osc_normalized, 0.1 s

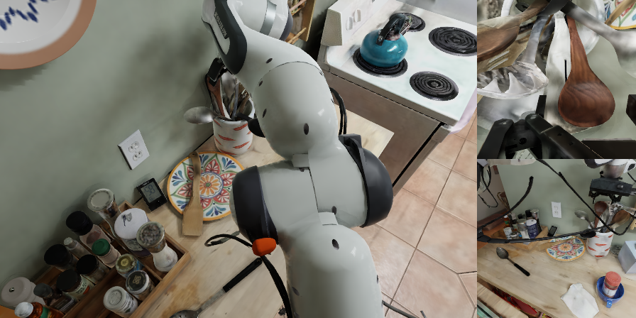R 664 -453 291, 37 15 -92, -9 99 13, 83. Camera 149 54 866, 39 -44 -81, -75 -66 0

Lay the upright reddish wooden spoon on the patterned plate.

[0.018, 0.011, -0.039, 0.000, 0.000, 0.000, -0.89]
